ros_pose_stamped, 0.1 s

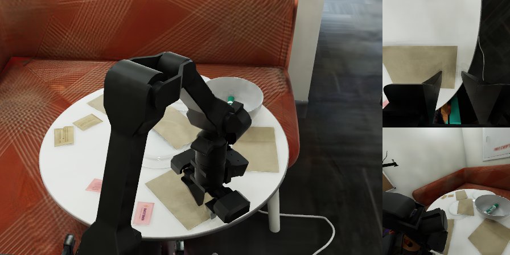R 272 -150 26, 4 3 -100, -77 -64 -5, 39. Camera -437 -162 790, 79 5 -62, 6 -100 0
pose: {position: {x: 0.2723, y: -0.1501, z: 0.0260}, orientation: {x: -0.905, y: 0.426, z: -0.009, w: 0.023}}
gripper: {position: 0.0392}

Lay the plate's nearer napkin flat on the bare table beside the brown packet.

pose: {position: {x: 0.2722, y: -0.1500, z: 0.0177}, orientation: {x: -0.905, y: 0.424, z: -0.008, w: 0.022}}
gripper: {position: 0.0402}
